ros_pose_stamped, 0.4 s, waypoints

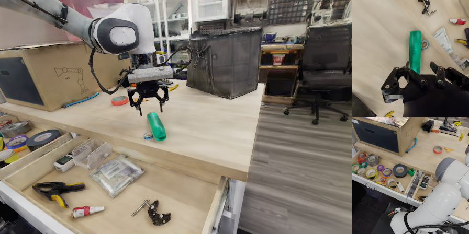R 651 -295 69, 0 1 -100, -65 76 1, 74. Camera 176 -650 333, 79 42 -45, 43 -90 -9
pose: {position: {x: 0.6514, y: -0.2949, z: 0.0691}, orientation: {x: -0.345, y: 0.939, z: 0.007, w: 0.001}}
gripper: {position: 0.0741}

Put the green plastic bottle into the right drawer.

pose: {position: {x: 0.6604, y: -0.3002, z: 0.0620}, orientation: {x: -0.365, y: 0.931, z: 0.003, w: -0.001}}
gripper: {position: 0.0743}
